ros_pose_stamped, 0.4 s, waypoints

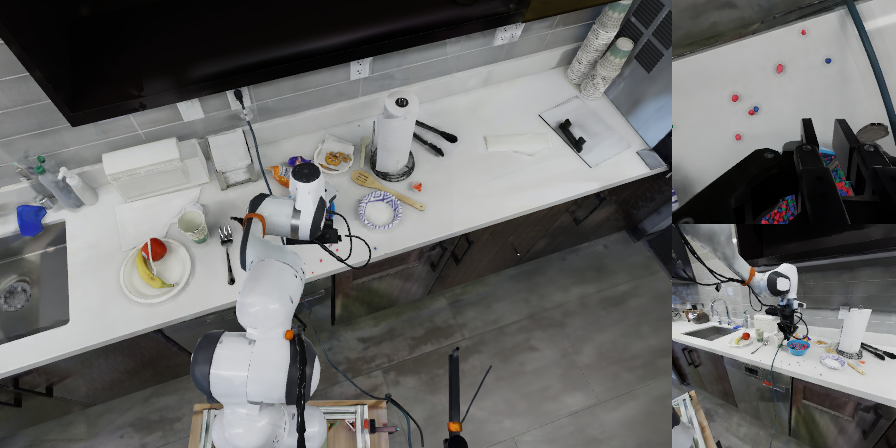R 531 -81 177, 0 0 -100, -1 100 0, 18. Camera -52 -147 1360, 47 -1 -88, -1 -100 0
pose: {position: {x: 0.5313, y: -0.0814, z: 0.1772}, orientation: {x: -0.006, y: 1.000, z: 0.002, w: 0.001}}
gripper: {position: 0.0180}

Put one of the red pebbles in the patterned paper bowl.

pose: {position: {x: 0.5249, y: -0.1069, z: 0.0453}, orientation: {x: 0.052, y: 0.999, z: -0.002, w: 0.001}}
gripper: {position: 0.0182}
